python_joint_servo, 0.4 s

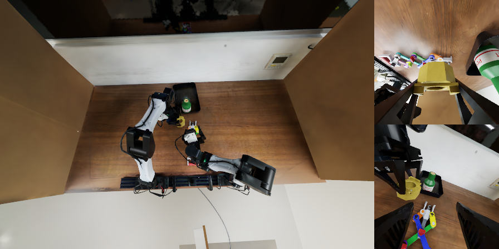R joints 62 89 29 40 60 -2, 286 -10 168, 98 1 -18, 8 -93 35, 78. L joints -16 117 100 -72 27 -101, 359 69 137, -13 -43 -89, 99 -10 -10, 61. Camera 28 26 910, 37 0 -93, -4 -100 -1
right.servo_j([1.084, 1.558, 0.502, 0.698, 1.042, -0.031])
right.gripper.move(0.078)
left.servo_j([-0.279, 2.044, 1.746, -1.265, 0.464, -1.768])
left.gripper.move(0.061)

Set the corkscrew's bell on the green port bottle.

right.servo_j([1.050, 1.735, 0.482, 1.015, 1.165, -0.115])
left.servo_j([-0.333, 2.091, 1.814, -1.175, 0.713, -1.846])
left.gripper.move(0.020)
